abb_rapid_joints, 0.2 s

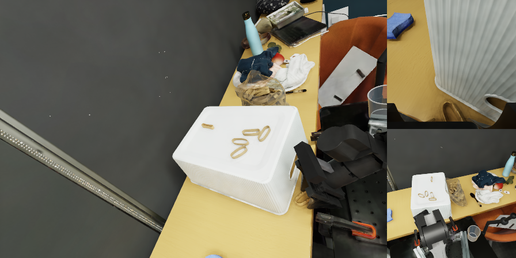R joints 13 102 22 45 -15 -10, 331 112 12, 72 42 -55, 51 -86 0, 48. Camera 218 352 582, 69 -43 -58, -72 -51 -48
MoveAbsJ [12.8,101.8,21.7,45.3,-14.7,-10.2], vmax, fine, tool0;
g_MoveTo 48.0;

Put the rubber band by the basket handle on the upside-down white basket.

MoveAbsJ [12.5,102.1,22.6,45.4,-14.4,-9.3], vmax, fine, tool0;
g_MoveTo 48.1;
